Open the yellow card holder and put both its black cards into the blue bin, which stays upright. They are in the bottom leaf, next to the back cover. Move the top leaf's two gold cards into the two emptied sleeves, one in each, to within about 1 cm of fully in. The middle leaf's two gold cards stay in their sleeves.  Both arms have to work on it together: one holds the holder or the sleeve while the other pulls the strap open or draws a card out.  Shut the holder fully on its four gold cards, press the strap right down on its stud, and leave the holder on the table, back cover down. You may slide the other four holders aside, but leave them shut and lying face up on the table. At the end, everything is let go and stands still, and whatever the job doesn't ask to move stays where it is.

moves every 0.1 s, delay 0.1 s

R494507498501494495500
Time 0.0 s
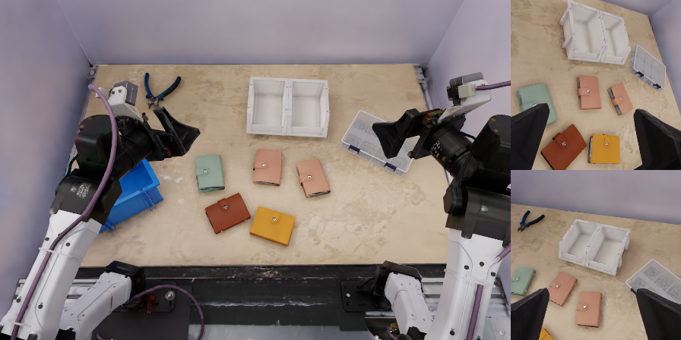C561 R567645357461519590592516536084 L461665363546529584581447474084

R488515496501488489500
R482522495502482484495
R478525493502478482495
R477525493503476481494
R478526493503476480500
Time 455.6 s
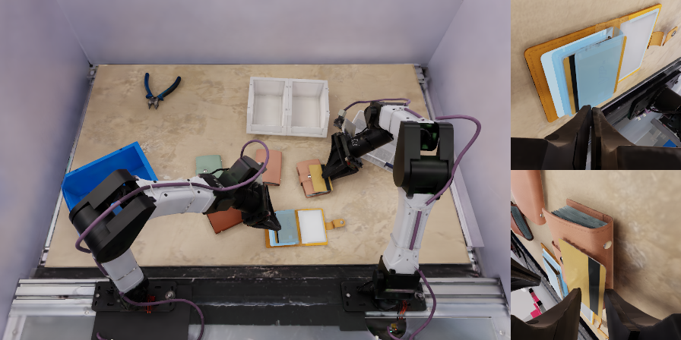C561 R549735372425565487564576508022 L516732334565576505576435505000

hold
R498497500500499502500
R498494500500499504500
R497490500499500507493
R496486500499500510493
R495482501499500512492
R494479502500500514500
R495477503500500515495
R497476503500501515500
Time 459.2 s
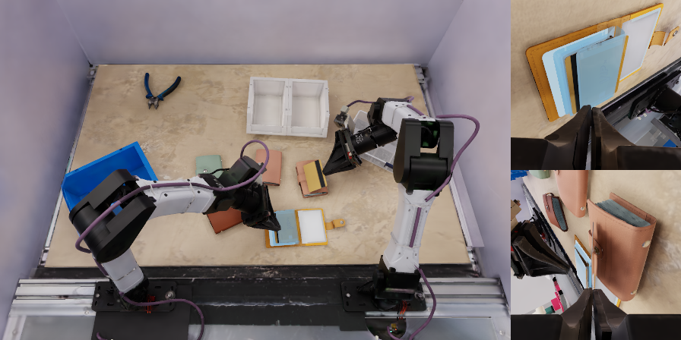C561 R547727372414549485548587506000 L516732334565576505576435506000

R500503499
R501503499
R501503499
R501502499
R501502499
R501502499
R500502499
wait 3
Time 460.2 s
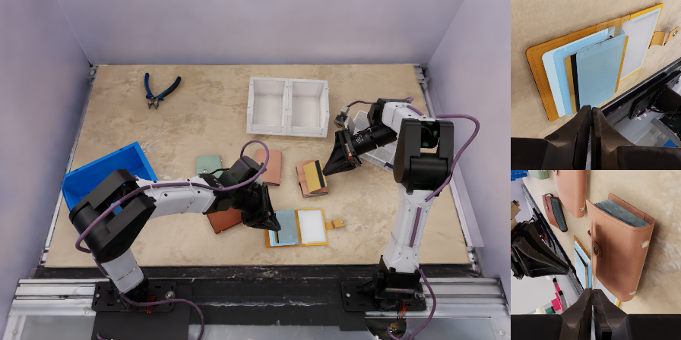C561 R547727372414548485548587505000 L516732334565576505576435506000

hold
R501492500
R501484499
R496473492501503500500 L493488500
R492462485501507501500 L485476501
R486453476500512502500 L481469502500501495514
R482446476502515503500 L481466504501503490507
R482451483502514504500 L484474505501503489505
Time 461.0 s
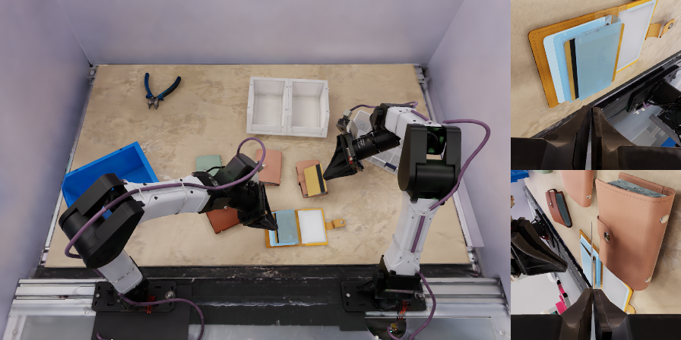C561 R546723366414550489550586502000 L513726334566575505575434506005

R477456483502515508500 L484484501499505488500
R473461481501516511500 L485486499499507484500
R475467480500514511500 L488484501500506484506
R472464481502514513500 L490478504502506480509
R470464484504515514500 L492473505503507478508
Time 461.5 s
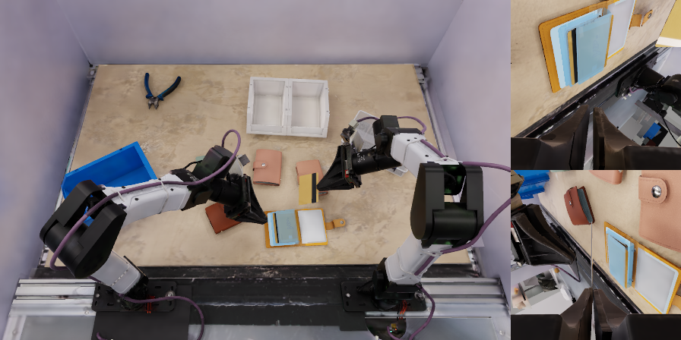C561 R539714355413550504550587494000 L507722336575566502565425508006

R472469482502513514500 L493475504504507479500
R470466481503513515500 L491474505504507478506
R470463485504514515500 L490472503504508476505
R475468487503511513500 L491475503504508479500
R482471494503507513500 L489472503505508477505
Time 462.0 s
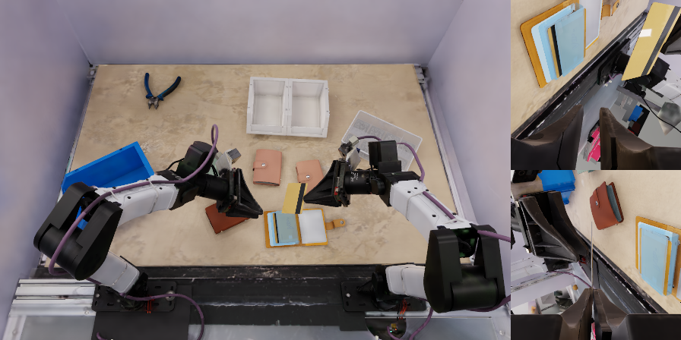C561 R529709343411541519539591489000 L503716338588548500548413507016

R488474505503503514500 L488470503505508474505
R491481503502499514500 L485470503504508472509
R491482498503496514500 L484469504502508471505
R491479495504493515500 L489470503502509471508
R491477493505492516500 L492470501502509472505
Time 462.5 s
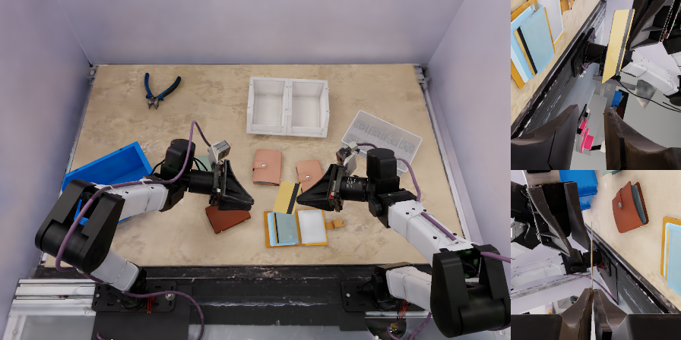C561 R526705343408530524528595488000 L498709341597522497523403504025

R490477492506490516500 L497472499504508479500
R490477490506490516500 L499471499505506485500
R490476490507490516500 L503472498506504491500
R491476489507490516500 L506479498504503495500
R492476490508490515500 L510486498503502497500
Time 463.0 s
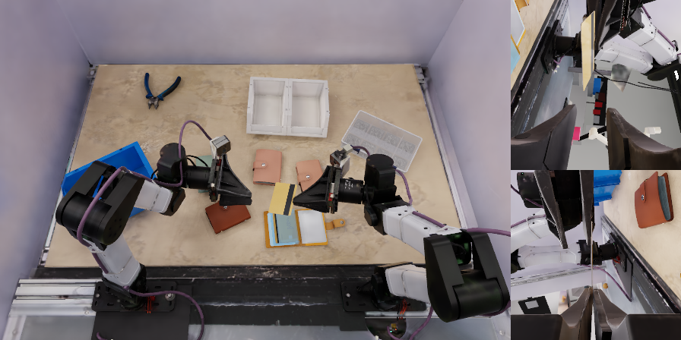C561 R523703341403516520514599490000 L498702342600503492503400503029

R493476491508491514500 L512486499503501498500
R494475491509492512500 L513486502504500498500
R496477492509493509500 L509486506504498498500
R498480493508494506500 L509487508504498498500
R499484495506496504500 L509488508503497498500
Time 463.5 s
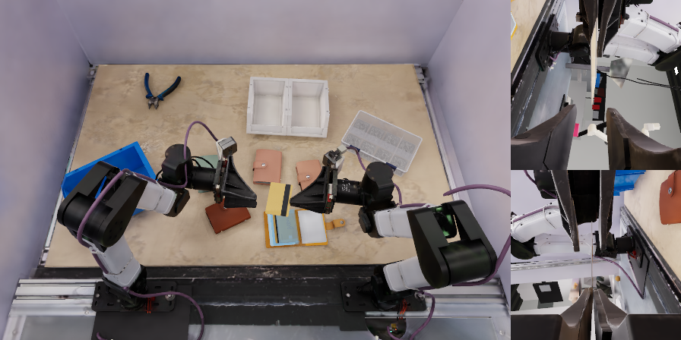C561 R521700340401503514502600494000 L502701340599502489503400503029

R499489495504496503500 L511487507503498498500
R499491496503497502500 L511488506502498498500
R499493496502497501500 L508488507503498498500
R499494496502497501500 L506490508503498499500
R499495498 L504491508503498499500
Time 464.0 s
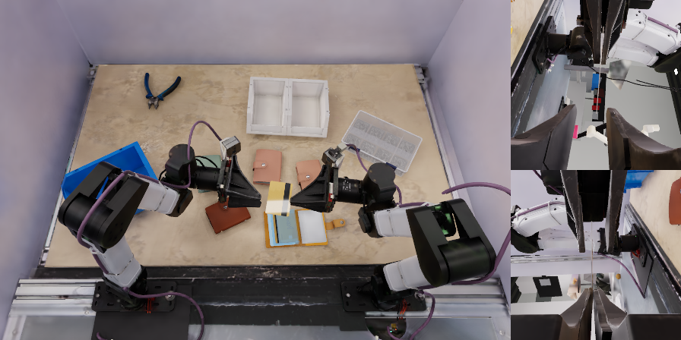C561 R521698339401500512500600497000 L504700339599502489503400503029

R500495499 L504491508503498499500
R500496501 L503491507503498498500
R500497502 L503491506503498498500
R500497502 L502491505503498498500
R500497502 L502493503503499498500
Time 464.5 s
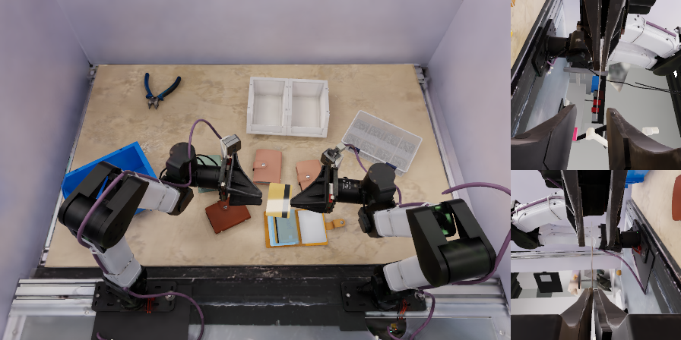C561 R521697338401500510499600497000 L505699341599502490503400503029

R500498502 L501495502
R500499502 L500497501
hold
hold
hold
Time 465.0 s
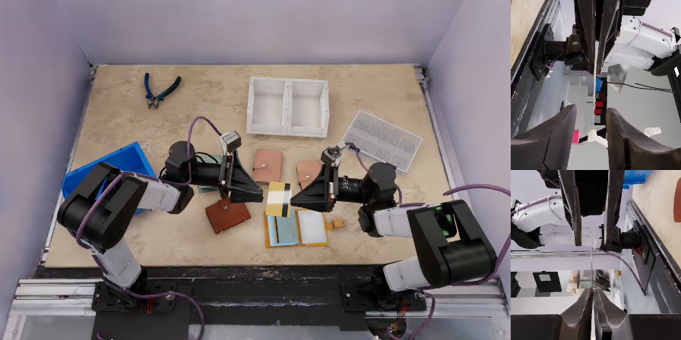C561 R521696338401499510499600498000 L505697341600501491501400500029

hold
hold
hold
L505501499499500501495
L509501498499500501495
L510501499
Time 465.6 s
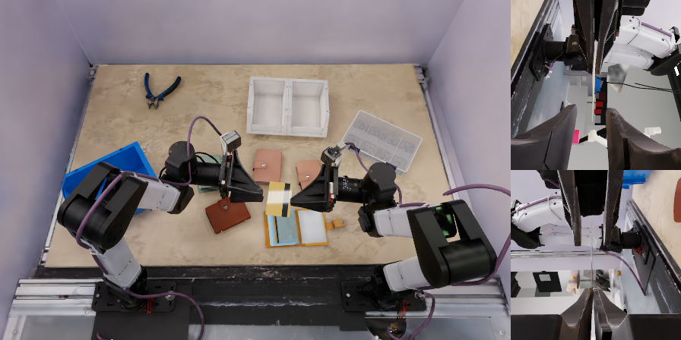C561 R521696338401499510499600498000 L505697341600501491501400500027

L511501500499500501494
L510502502499499501495
L511503502
L510505501
L507506502497499502479
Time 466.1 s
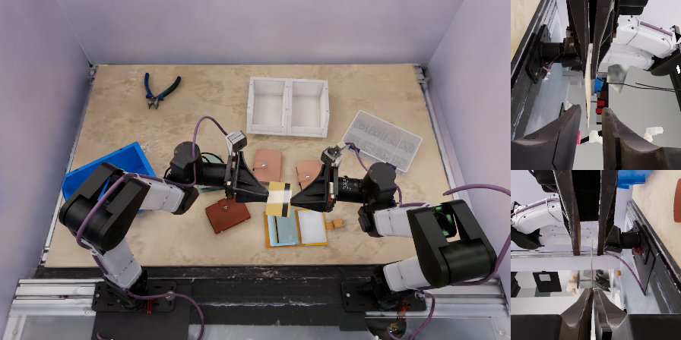C561 R521696338401499510499600498000 L509696340599500490500400498020

L504507503497499502479
L503507504497499502488
L502505503
L502505503
L502504503
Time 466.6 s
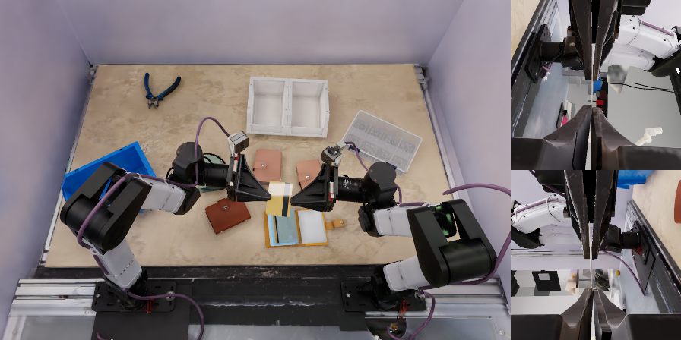C561 R521696338401499510499600499000 L510696340599500490500400499001

L502504503
L502503502
L501503502
L501502501
R499500499500500500514 L501502501
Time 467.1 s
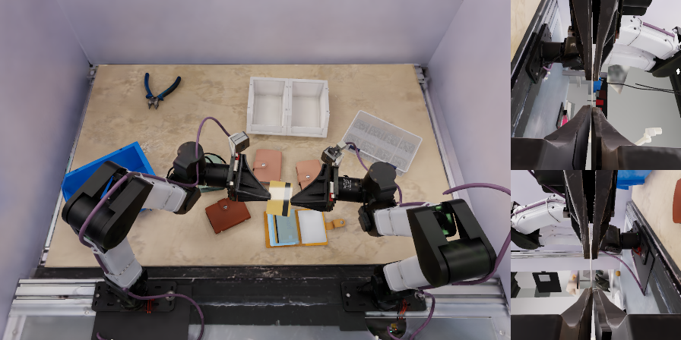C561 R521697338401499510499600498000 L510697340599501489501400500000

R499500499500500500509 L501502501
R499500499500500500508 L501502501
hold
hold
L499500498
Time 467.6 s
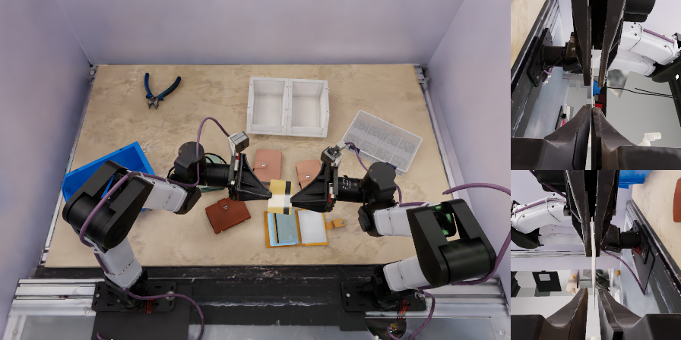C561 R521697338400499510499600498009 L510697341600501492501400501000

L499500498
L499499498
L499500498
R499500500 L499499498
R497500500
R495500500
R495500500
R496500501
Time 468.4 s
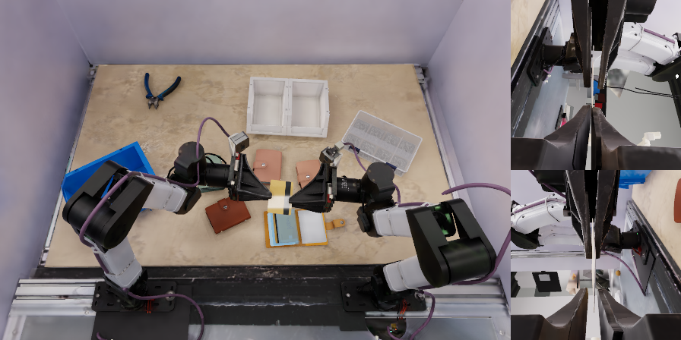C561 R520697338400499510499600498009 L510697341600501491502400501000

R498500502
R499500502
R500500502
hold
hold
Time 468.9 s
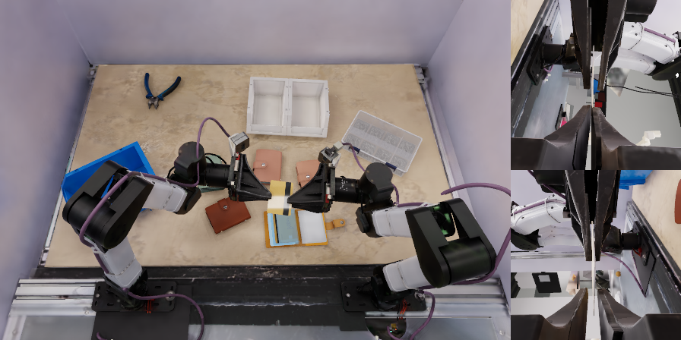C561 R519697338401499510499600498009 L510697341600501491502400501000

R500500501500500500491
R500500501500500500491
hold
hold
hold
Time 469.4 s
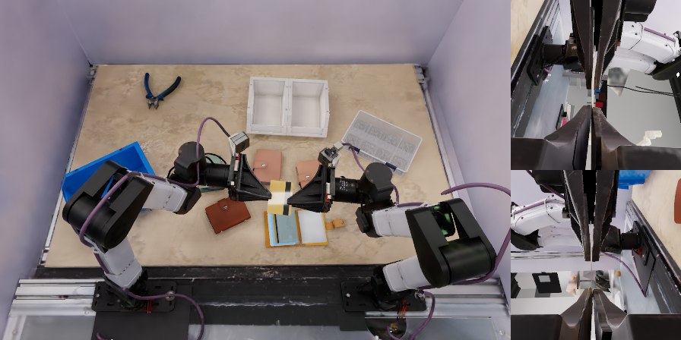C561 R519697338401500510499600498000 L510697341600501491501400501000

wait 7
L500500500500500500522
L500500500500500500522
L500500500500500500519
hold
hold
hold
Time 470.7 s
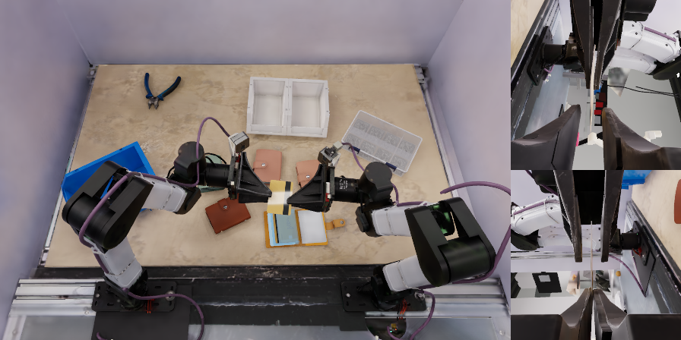C561 R519697338401500510499600498000 L510697341600501491501400500021

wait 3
L487501501
L474503502
L475507499500500506500
L479513497499498511500
R505503498499501496500 L490519492499499515496
R509506497499502492500 L494526492499499517500
R513509495498502488500 L497532494498498519494
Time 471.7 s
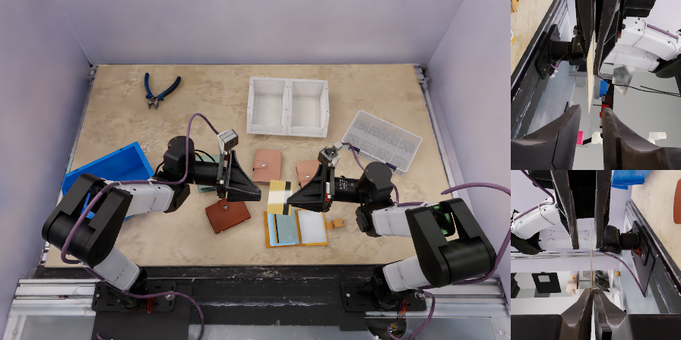C561 R519697338401501510500600498000 L503697340599508493508400499019

R515512495497502485500 L498532498498496520500
R515519494493502484500 L499529497500496520500
R515526491490502483500 L500526497501497520500
R516529489488502482500 L500526497501497520495
R516527488489502483500 L501525498501497520495
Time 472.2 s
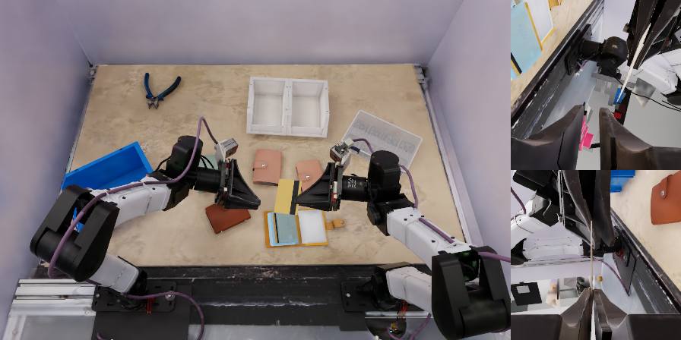C561 R524698338402515516515599501000 L503705339596529496529404502015

R518527489492499484500 L504530496501496522494
R521529489493496485500 L508534495502496524500
R524535491494491486500 L515539495502495526500
R526540492494487488500 L520542496502494527500
R519532489495488492500 L515535501502494521500
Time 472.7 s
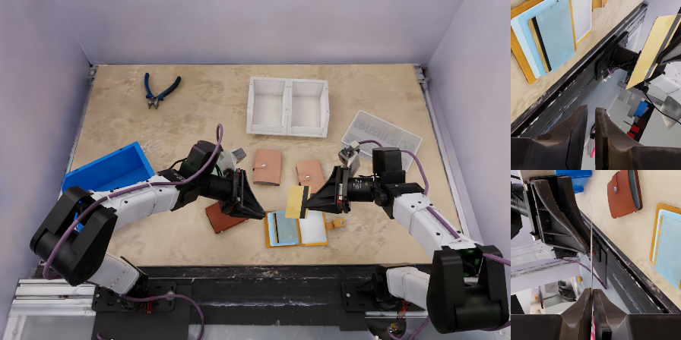C561 R531707339407534515534594496000 L507714335585552498552415502007

R519530487497486494500 L516539502501493523500
R517525487499486495500 L515537504501492523500
R515519492499488496500 L516531505500493520500
R513520491498490497500 L512530504500494514493
R510517489498491498500 L505528505499494510493
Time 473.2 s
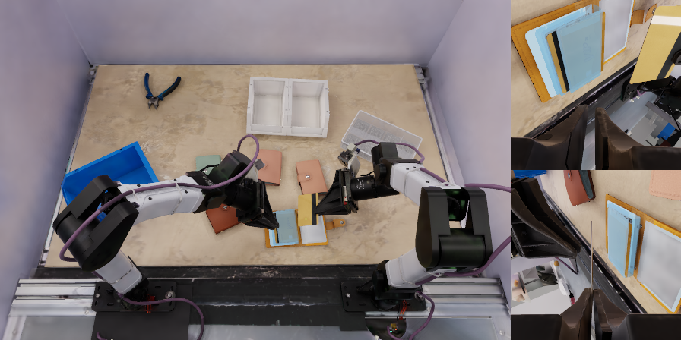C561 R538720340411545502545589499000 L514725332571571501571429501005

R509516491498492499500 L504527506499495507500
R506509492497494500500 L504519505500496504500
R502506492497496501500 L505515504501497502500
R499504493497498502500 L505511504
R498505493496500502500 L504512503
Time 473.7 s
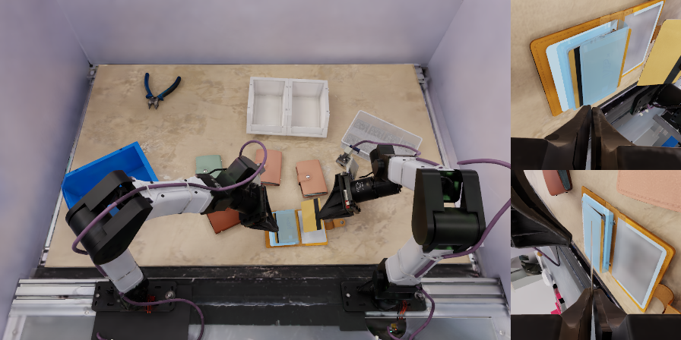C561 R540726339413548496548588505000 L515731333565576504575435504000

R497507493495500503500 L503515502
R496506492495500503500 L501516501
R496504489494500503500 L500518500
R497501488493500503500 L500519499
R497499489493501503500 L499519498
